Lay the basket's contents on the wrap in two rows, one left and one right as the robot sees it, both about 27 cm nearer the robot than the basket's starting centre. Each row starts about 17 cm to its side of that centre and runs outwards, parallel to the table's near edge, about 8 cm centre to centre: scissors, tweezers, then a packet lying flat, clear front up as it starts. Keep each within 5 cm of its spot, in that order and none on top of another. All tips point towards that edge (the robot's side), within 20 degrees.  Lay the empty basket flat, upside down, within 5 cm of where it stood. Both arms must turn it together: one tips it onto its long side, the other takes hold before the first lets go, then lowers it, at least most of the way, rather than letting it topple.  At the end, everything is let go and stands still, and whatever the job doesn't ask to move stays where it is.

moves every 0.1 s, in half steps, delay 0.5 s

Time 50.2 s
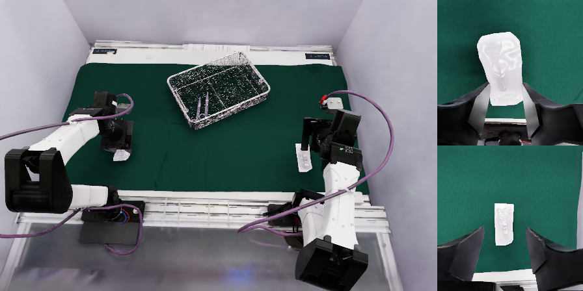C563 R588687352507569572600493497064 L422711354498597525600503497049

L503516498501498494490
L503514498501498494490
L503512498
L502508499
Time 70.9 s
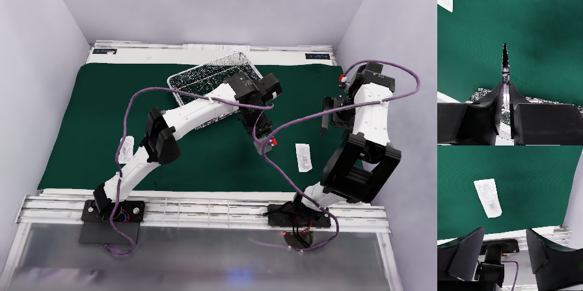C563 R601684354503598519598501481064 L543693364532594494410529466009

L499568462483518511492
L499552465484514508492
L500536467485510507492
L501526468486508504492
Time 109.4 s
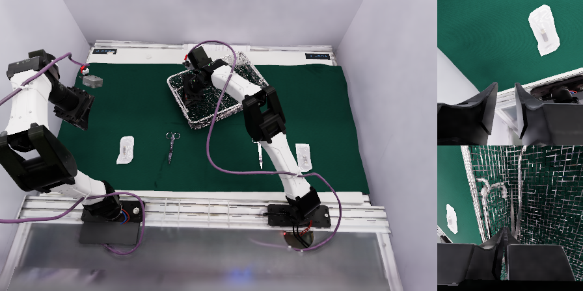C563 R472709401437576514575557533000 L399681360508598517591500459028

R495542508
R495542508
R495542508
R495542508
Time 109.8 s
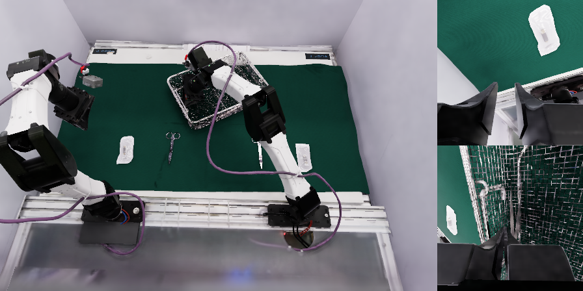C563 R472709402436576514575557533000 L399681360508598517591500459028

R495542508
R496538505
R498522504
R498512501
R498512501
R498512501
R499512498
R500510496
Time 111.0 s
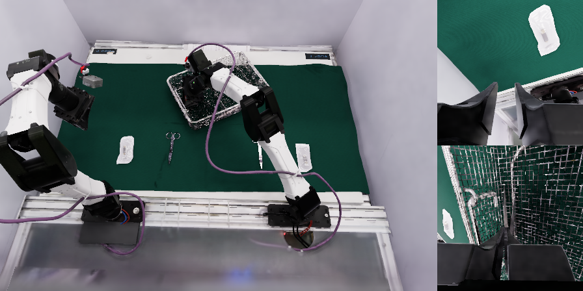C563 R471713403436576515575557533000 L399681360508598517591500459028

R501510494
R514508500497502495500
R528508506497506495500
R541508512494508494500
R551508517494510494500
R564508521494512494500
R572508523493514493500
R584508527492518491500
R593506530492520488500
R602506532491520487500
R604506532492520484500
R593488530496518486500
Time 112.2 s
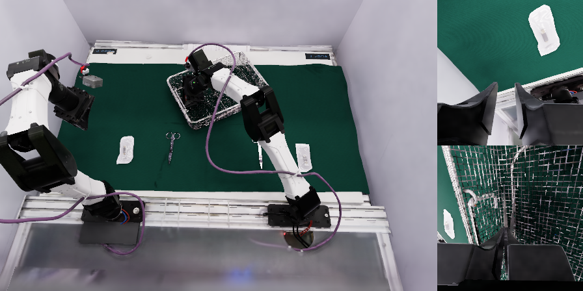C563 R471713404435575515574558532000 L399681360508598517591500459028

R580470524500516488500
R564436521506514491500
R549404521514510496500
R540396510519506485514
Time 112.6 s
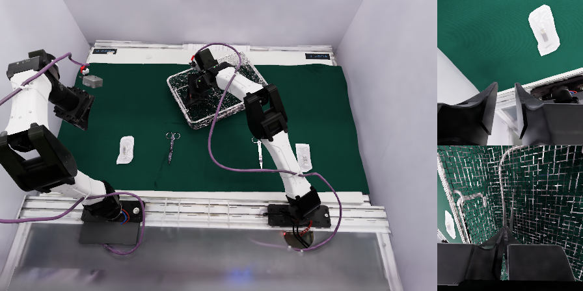C563 R476713406434574516575560528000 L399681360508598517591500459028

R529386500524500475511
R524384489529494464522
R519382481530490459511
R521402470526486455518
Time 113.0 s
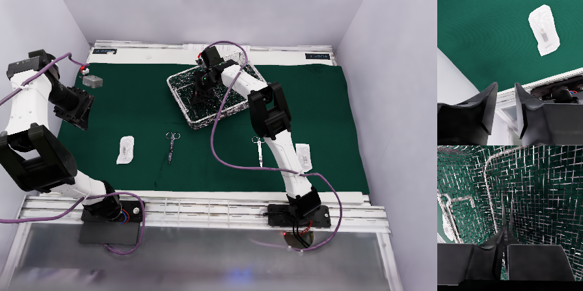C563 R481713409437576519577558525000 L399681360508598517591500459028

R532420465522488453510
R540448481513494465507
R546478494505500475500
R543490503500502486500
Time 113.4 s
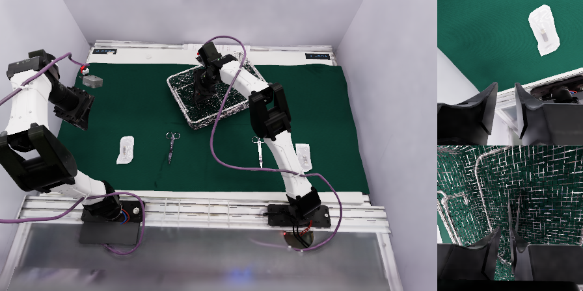C563 R484710409450583524585543529018 L399681360508598517591500459028

R531488511500504493500
R524480515
R518470517502504503500
R516466518503504505500
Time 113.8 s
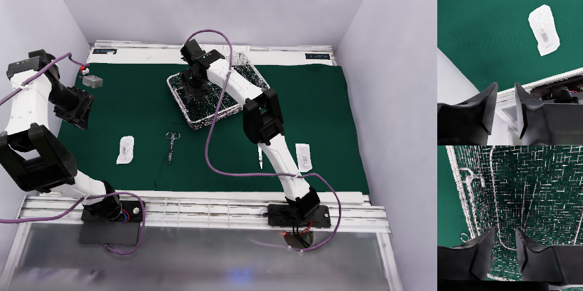C563 R482704403465589528589523540032 L399681360508598517591500459028

R515466519503504505500
R514466517503504505500
R514460517503504505500
R515458516503504505500
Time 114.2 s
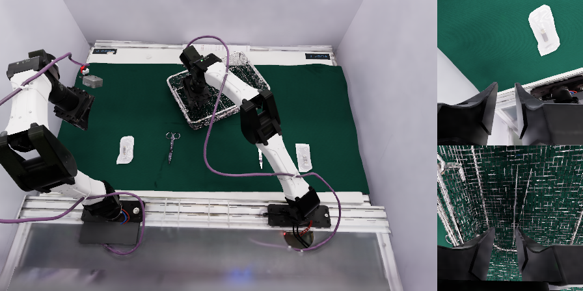C563 R485710401472593525590517540032 L399681360508598517591500459028

R516458518503504505500
R516458518503504505500
R515458516503504505500
R514460515504504507500
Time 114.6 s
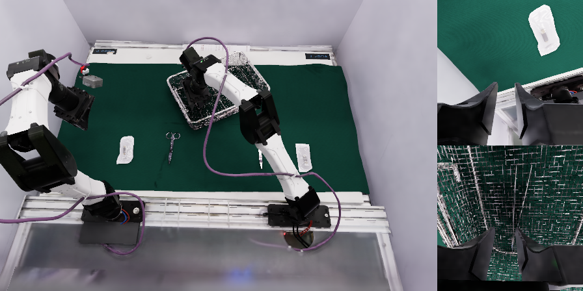C563 R485711402472593524590516540032 L399681360508598517591500459028

R512468511503504505500
R506472506
R499472498
R494472494
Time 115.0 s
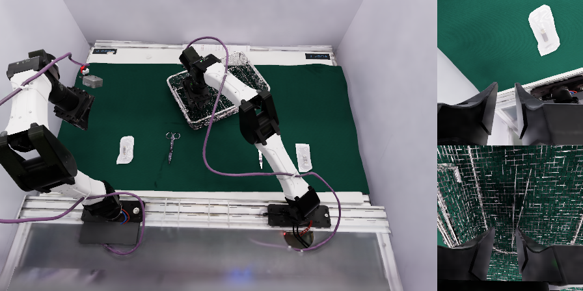C563 R485711402472593524590516540032 L399681360508598517591500459028

R493474497
R494480499
R495492496
R497506495
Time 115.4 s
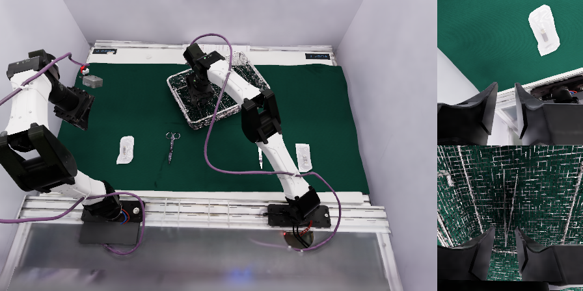C563 R488710404473593525591516538032 L399681360508598517591500459028

R497512495
R497512495
R498512497
R498512497
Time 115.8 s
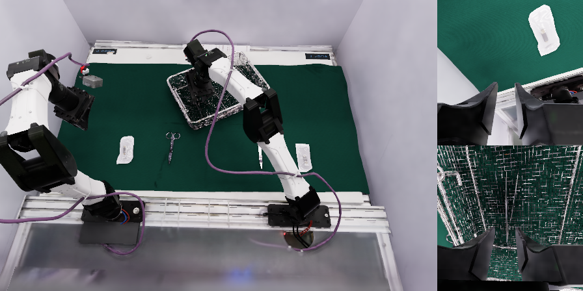C563 R488705405471592528591517538032 L399681360508598517591500459028

R498512497
R500512496
R500510496
R501510497
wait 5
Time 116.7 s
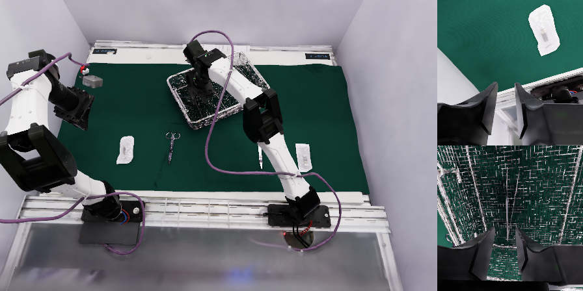C563 R488706404472592527591517538032 L399681360508598517591500459028

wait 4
R499514506500508500500
R499526510498514501500
R501526509498514501500
R501526509499512498500
R501528509499508498500
R503524508499506498500
R503530508498504497500
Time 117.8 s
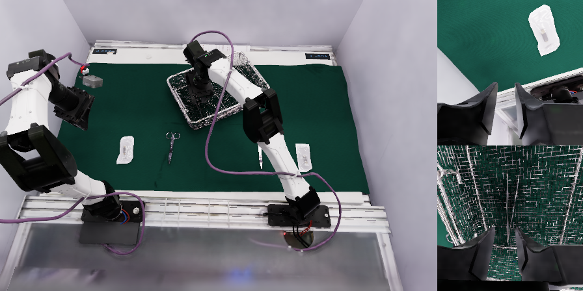C563 R488707404471592527591517538032 L399681360508598517591500459028

R505534504497504495500
R505536504496504493500
R505534504497504495500
R503530505497502495500
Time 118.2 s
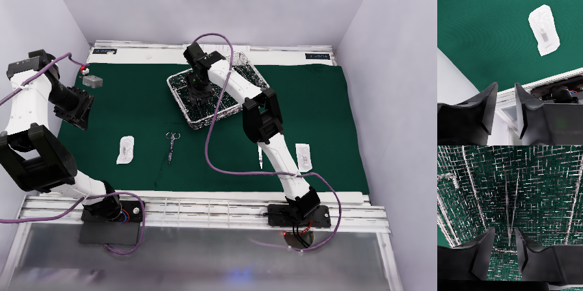C563 R487709404471592527592519534032 L399681360508598517591500459028

R502522506
R501516509
R502514506
R502514506
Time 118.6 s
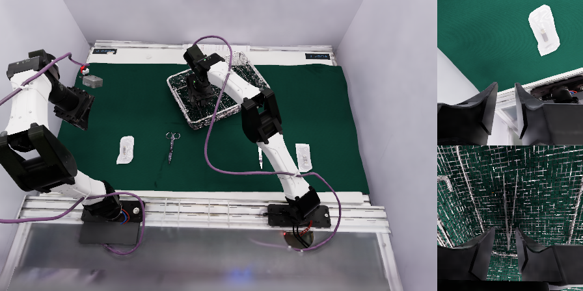C563 R487712404472593526593519533032 L399681360508598517591500459028

R503514505
R503514505
R503514505
R503514505
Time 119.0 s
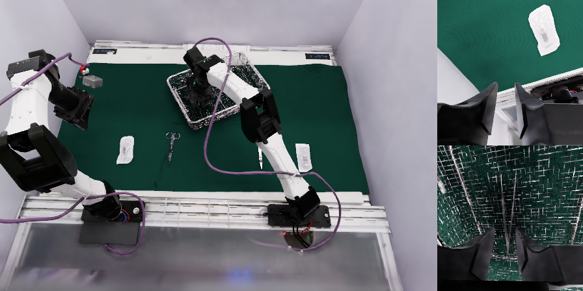C563 R487714404473593525593518533032 L399681360508598517591500459028

R504512502
R507514500
R508512497
R508512497
R508512497
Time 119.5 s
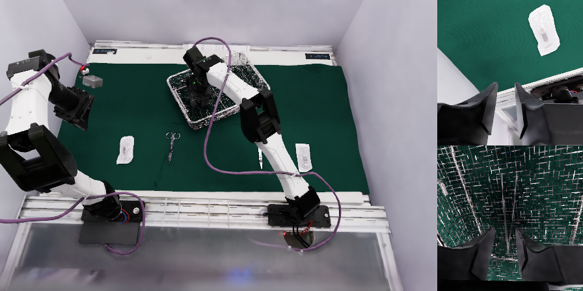C563 R487714405472593525593519533032 L399681360508598517591500459028

R508512497
R508512497500502496468
R508512497500502496469
R504510495498500497480
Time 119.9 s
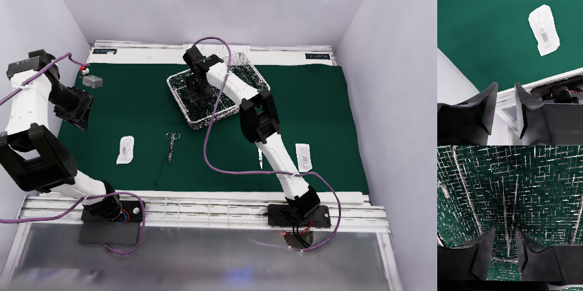C563 R486714405472592526593519533032 L399681360508598517591500459028

R501508494
R501506494
R501506494
R503492493498500501497
R503476493501500502497
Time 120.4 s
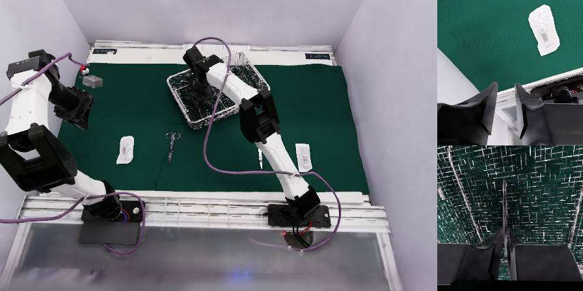C563 R487714406474593527593517532005 L399681360508598517591500459028

R503454493505500504497
R503430493507500507497
R503406493511500510497
R501380494515500512497
R497380499516498514497
R492382505517498515497
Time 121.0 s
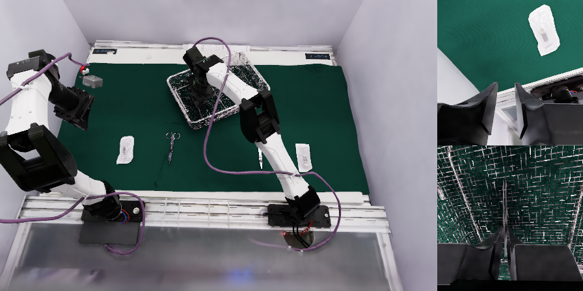C563 R487714406474593527593517532005 L399681360508598517591500459028

R486388511520498516497
R486396511517498515497
R489400512517498515497
R487400513517498515497
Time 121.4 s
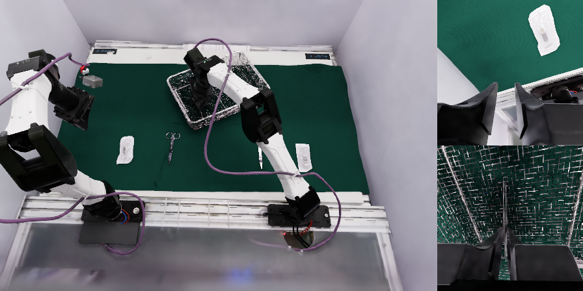C563 R489714404475593525594516531005 L399681360508598517591500459028

R485402514517498515497
R487412513516498514497
R488432510512498511497
R491460508508500509497
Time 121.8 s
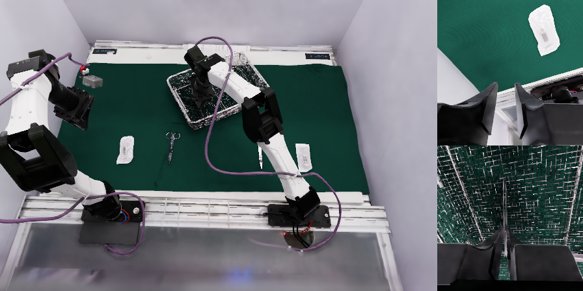C563 R489712403475593526594516531005 L399681360508598517591500459028

R495488503
R498508501
R498516501
R498516501
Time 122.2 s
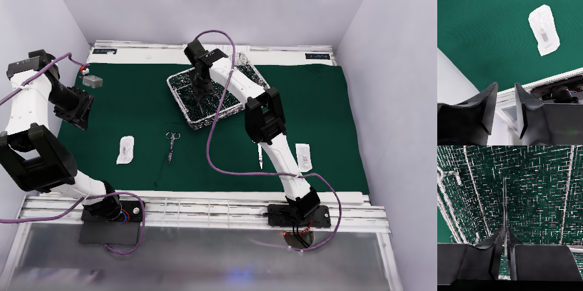C563 R488703404472591531593518532005 L399681360508598517591500459028

R498516501
R498516501
R500516500
R502516499
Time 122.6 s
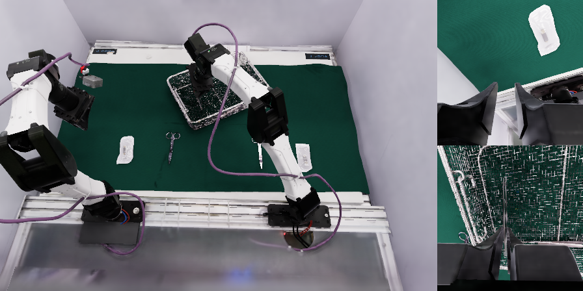C563 R488697405469589534592519533005 L399681360508598517591500459028

R503516498
R502512499
R502508499
R500506500
R500506500
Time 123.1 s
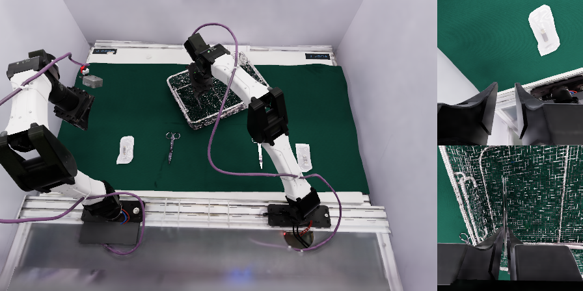C563 R487698405469589534592520533005 L399681360508598517591500459028

R500506500
R500506500
R500504500
R500506500
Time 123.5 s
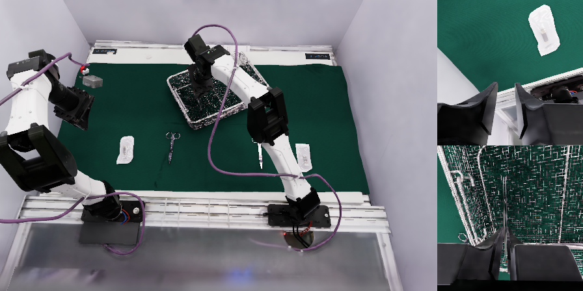C563 R487699405469589533592520533005 L399681360508598517591500459028

R500504500
hold
hold
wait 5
R500474500504500502497
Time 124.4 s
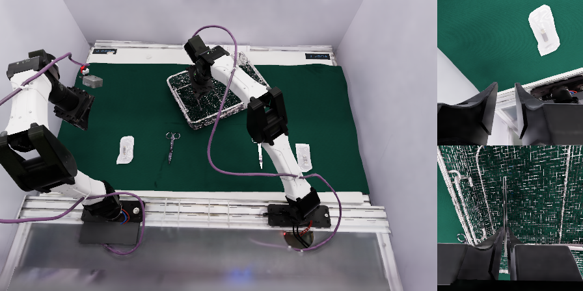C563 R487699405469589533592520533005 L399681360508598517591500459028

R500450500508500505497
R498420497514494507497
R494388494521490510497
R489382486526474507497
R482382476529460505497
R477402468528448499497
R472430461526442493497
R471454459524440489497
R474464460523440488497
R475466461521440489497
R478470462521438489497
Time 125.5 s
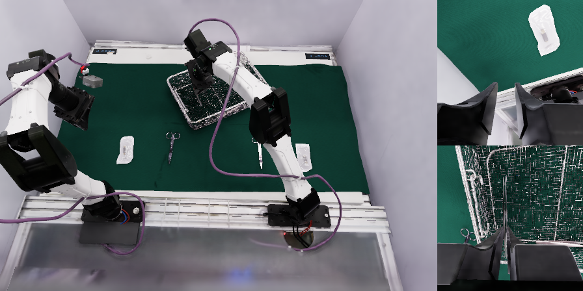C563 R487691405465586537589518542005 L399681360508598517591500459028

R479474461520438487497
R479476461520438487497
R478478459518438488497
R477482460520438490497
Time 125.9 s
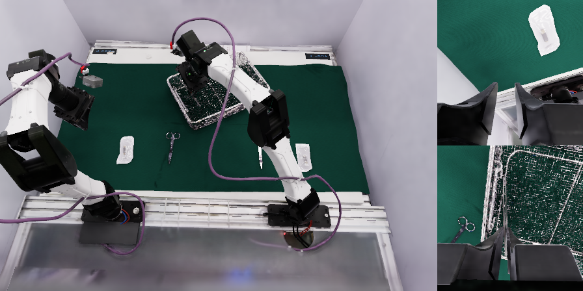C563 R482689400460585534576510565005 L399681360508598517591500459028

R475484461520438490497
R475486461520438490497
R472486461520436490497
R473490458518436491497
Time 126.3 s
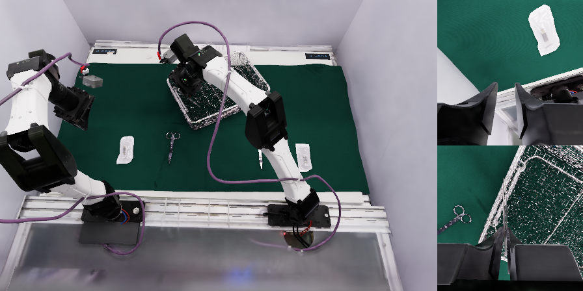C563 R478689397457586529556500583005 L399681360508598517591500459028

R473492458518436491497
R473494458518436491497
R472498456518436491497
R472500456516436492497
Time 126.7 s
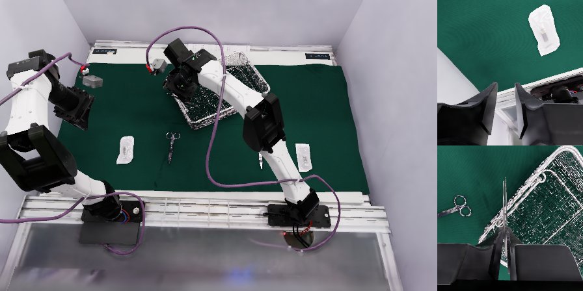C563 R475690393455586524533491594005 L399681360508598517591500459028

R472504454516438492497
R472506454516438492497
R471510452516438492497
R470504453516436495497
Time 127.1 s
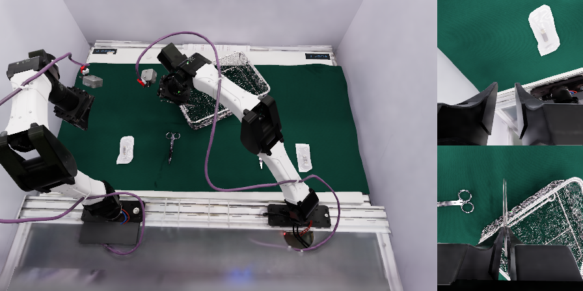C563 R470689389452586519505481598005 L399681360508598517591500459028

R468504451516436495497
R468506451516436495497
R469508449516436495497
R469512444514436496497
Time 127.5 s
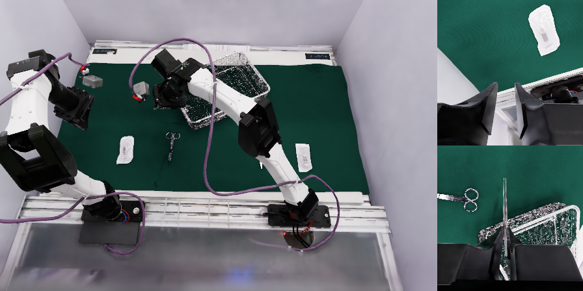C563 R466690385451586513479474594005 L399681360508598517591500459028

R469514444514436496497
R469518441514436496497
R469516441514436496497
R471518440512436497497
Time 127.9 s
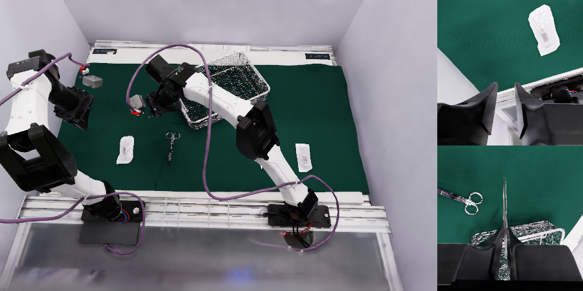C563 R461690380450586508454466582005 L399681360508598517591500459028

R470518439512436497497
R470520436512436497497
R472524435512436497497
R471524433512436500497
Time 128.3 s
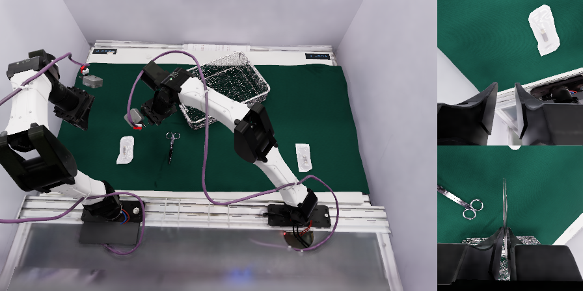C563 R456690375449586502434460564005 L399681360508598517591500459028

R471534430511436498497
R473548429508436497497
R481570441502448492497
R490586452495462489497
